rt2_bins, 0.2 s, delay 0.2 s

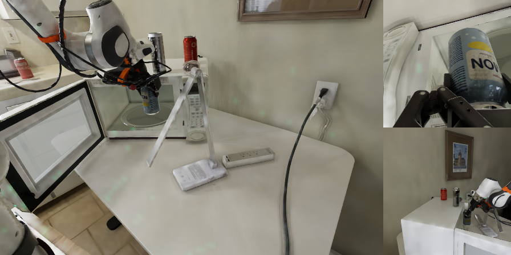R 581 109 253, 45 7 -89, -14 99 0, 66. Camera 12 -407 519, 75 43 -50, 47 -88 -5

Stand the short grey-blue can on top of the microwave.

0 130 144 163 128 128 127 66
